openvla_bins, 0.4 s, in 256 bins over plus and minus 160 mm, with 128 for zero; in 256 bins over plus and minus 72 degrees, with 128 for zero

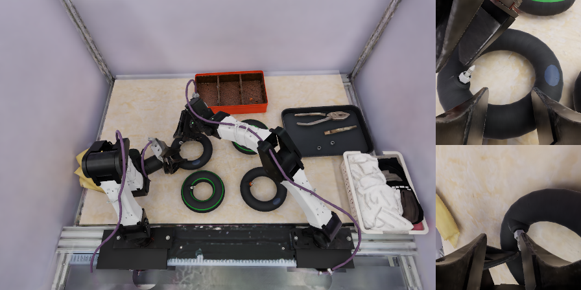R -151 -36 1057, -61 3 79, 77 24 59, 39. L -146 39 1043, 83 -44 34, 56 70 -44, 50. Camera 979, -4 -48 -88

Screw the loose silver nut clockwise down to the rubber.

125 130 127 161 126 81 117 129 128 128 128 128 128 150
